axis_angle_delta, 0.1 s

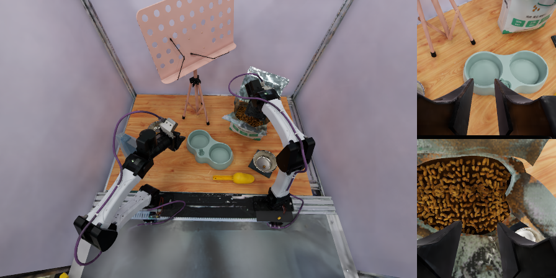R 400 -221 214, 51 -27 -82, -45 -89 2, 50. L 251 155 250, 77 -59 -26, -61 -79 0, 30. Camera -177 9 941, 51 2 -86, 2 -100 -1

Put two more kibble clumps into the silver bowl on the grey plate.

right position: 0.9 -0.2 0.2; rotation: 0.89 -0.16 -0.42 1.2; gripper: 5.0
left gripper: 3.0
